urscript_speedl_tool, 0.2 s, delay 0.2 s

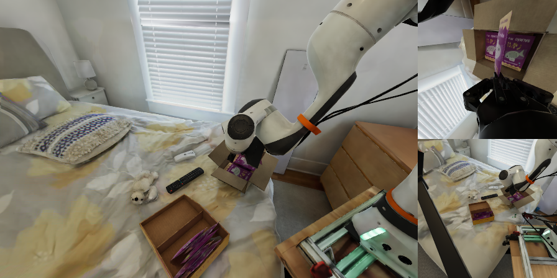R 141 449 569, 15 74 65, -41 65 -64, 10. Camera 624, 2 56 83, 100 -4 0

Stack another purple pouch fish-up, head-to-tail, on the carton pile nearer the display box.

speedl(in_tool([-0.004, -0.002, -0.001, 0.01, -0.02, 0.01]), a=5)
rq_move(255)
